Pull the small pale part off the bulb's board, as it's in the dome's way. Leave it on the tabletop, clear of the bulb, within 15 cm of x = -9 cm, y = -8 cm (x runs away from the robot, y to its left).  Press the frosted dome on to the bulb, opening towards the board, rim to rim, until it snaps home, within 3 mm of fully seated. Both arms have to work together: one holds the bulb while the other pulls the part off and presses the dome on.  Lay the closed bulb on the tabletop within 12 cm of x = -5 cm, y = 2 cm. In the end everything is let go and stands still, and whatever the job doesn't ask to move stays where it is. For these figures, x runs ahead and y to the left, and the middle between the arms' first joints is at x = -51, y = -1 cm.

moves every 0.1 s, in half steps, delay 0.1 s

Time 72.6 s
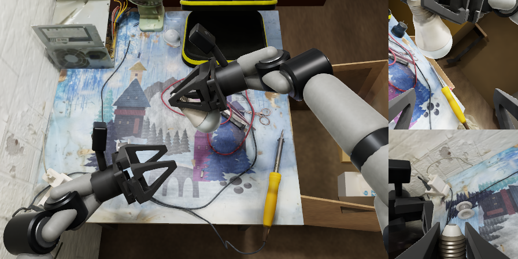C566 R485635331407534484504552585025e555577261 L485642305590500543530428437079e443638198

L491492489
L491492492499496498500
L493490495502496499500
L497492497
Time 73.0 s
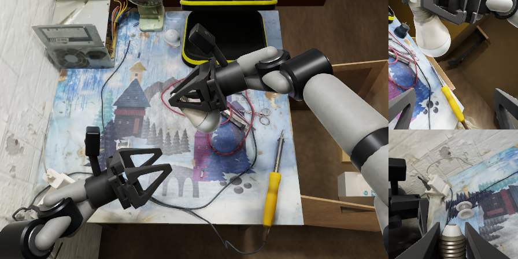C566 R485635331407534484504552585025e555577261 L484641303589500545531428438079e443638196

L500496500e492498496
L498496501e490498498
hold
hold
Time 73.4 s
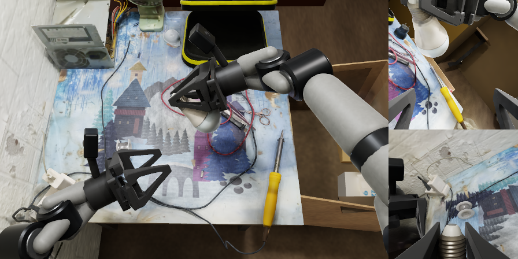C566 R485635331407534484504552585025e555577261 L483640303589499546531428438079e443638195

hold
R507520502501508486490
R512538505503516472490
R518546506503520466490
R523542509504520468490
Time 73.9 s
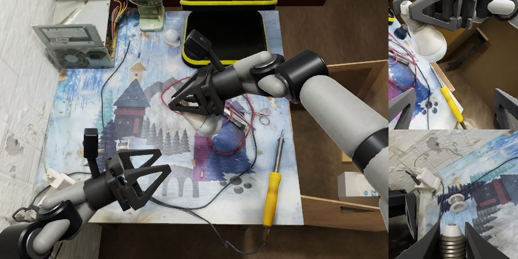C566 R486640331412546490516550585025e556576260 L483640303589499546531428438079e443638195

R520542509503520466490
R518544509503520466490
R508540509503520466490
R501540507503520469490
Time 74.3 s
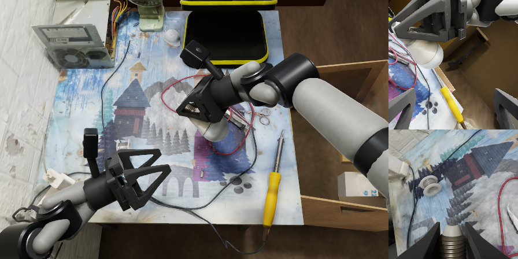C566 R490649333425566504540541582025e557574260 L483640303589499546531428438079e443638195

R488538507503518469490
R478538505503516469490
R472538507502516467490
R472538510502518467490
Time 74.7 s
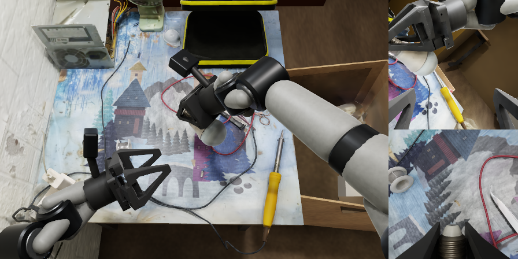C566 R489658335444582515560527576025e551575262 L483640303589499546531428438079e443638195

R466538510503518469490
R458538506501518470490
R460540505501518470490
R461536506503516472490e397520505
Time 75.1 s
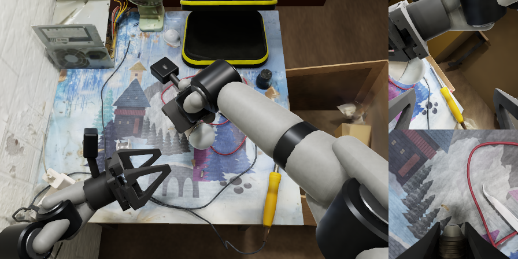C566 R486666337468592522574509567025e537577264 L483640303589499546531428438079e443638195

R470524502500510482490
R476524496499504493490
R489528499
R496530498
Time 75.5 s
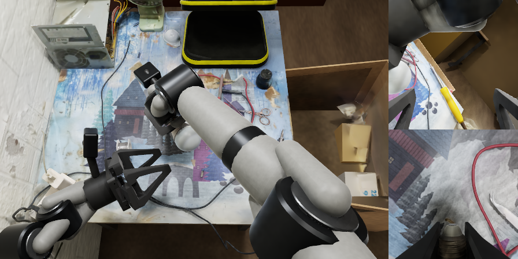C566 R481670338481595525579499562025e524579265 L483640303589499546531428438079e443638195

R493520495498500501490
R487512497
R489512499
R494514499
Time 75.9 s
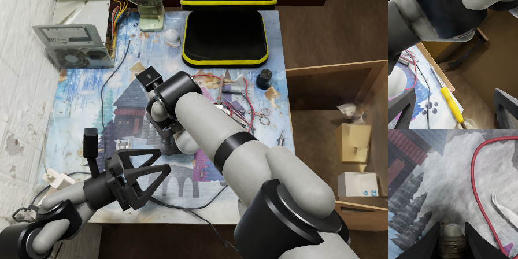C566 R481674338482595526579498561025e520580265 L483640303589499546531428438079e443638195

R495516497
R493514495
R492514496
R493514498
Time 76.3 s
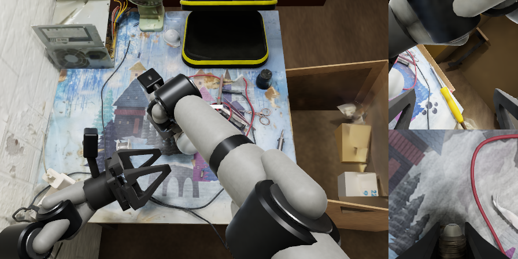C566 R482676338482595526579498561025e518580265 L483640303589499546531428438079e443638195

R493510495
R491504495
R493502498
R494502499
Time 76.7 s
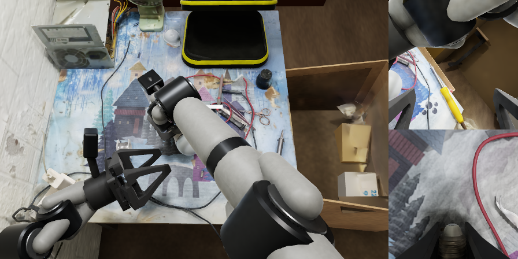C566 R481677338482595525579499561025e517581264 L483640303589499546531428438079e443638195

R495504497
R495502497
hold
hold
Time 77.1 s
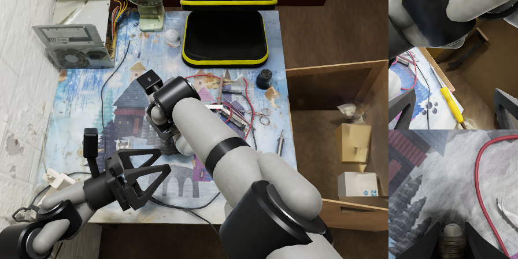C566 R481677338481595525579499561025e517581264 L483640303589499546531428438079e443638195

hold
R502502499500500500521
R500500500500500500521
R503500500499500498519
hold
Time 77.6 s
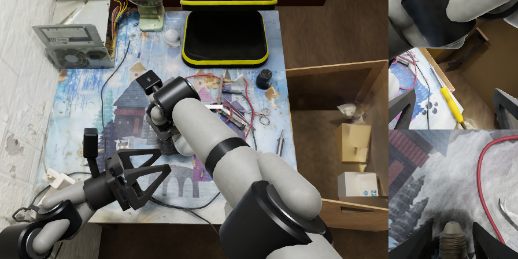C566 R481677338481595525579499562044e517581264 L483640303589499546531428438079e443638195

hold
hold
hold
R499478498
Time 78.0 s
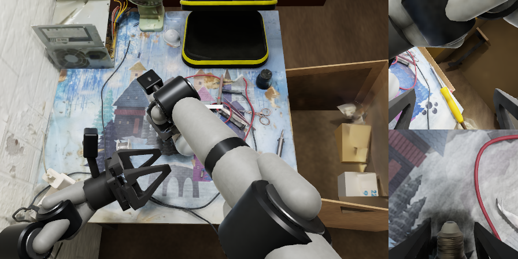C566 R481677338481595525579499561044e517580264 L483640303589499546531428438079e443638195

R500458500
R510438512
R524432519506504498500
R536432512505502496516
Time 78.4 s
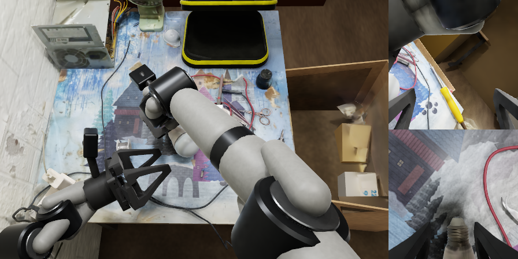C566 R478669337479595523578502562044e521577265 L483640303589499546531428438079e443638195

R543428508502502496516
R539452512503502495510
R524480514505502496500
R512502505
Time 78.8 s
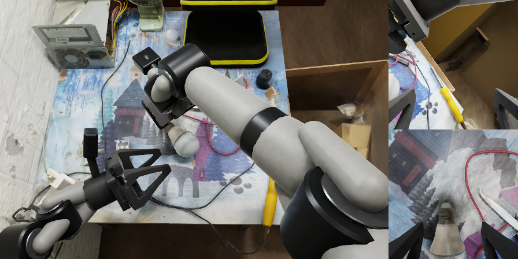C566 R482658338480595524579501562058e530573266 L483640303589499546531428438079e443638195

R508502504
R508500504
R508500504
R508500504
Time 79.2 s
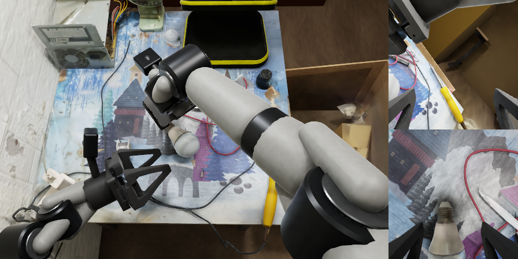C566 R483658338480595524579501561058e530573266 L483640303589499546531428438079e443638195

R504500502
hold
hold
hold
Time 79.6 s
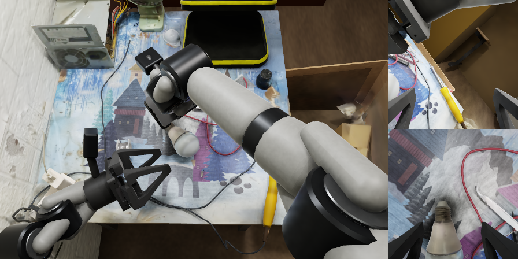C566 R483658338481595525579500561058e530573266 L483640303589499546531428438079e443638195

hold
hold
hold
hold
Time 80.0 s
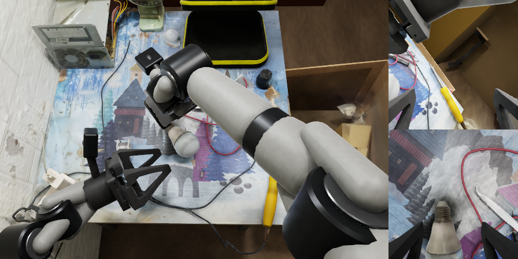C566 R483658338481595525579500561058e530573266 L483640303589499546531428438079e443638195

hold
hold
hold
hold
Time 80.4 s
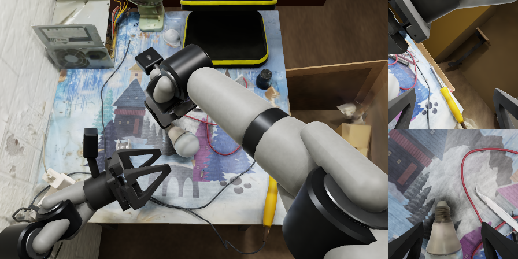C566 R483658338481595525579500561058e530573266 L483640303589499546531428438079e443638195

hold
hold
hold
hold
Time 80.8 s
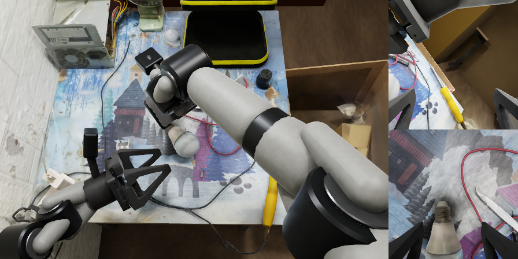C566 R483658338481595525579500561058e530573266 L483640303589499546531428438079e443638195

done
